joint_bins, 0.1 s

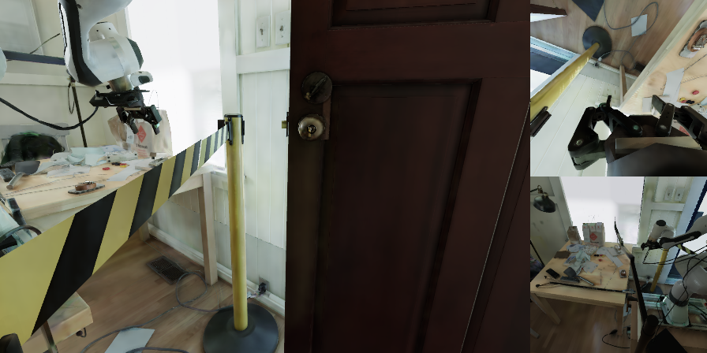R joints -74 48 91 -144 -85 136 57, 488 189 215, 37 13 -92, -36 93 -1, 88. Camera -12 -705 325, 77 57 -28, 59 -81 -1

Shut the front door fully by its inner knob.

119 129 133 128 134 126 120 254
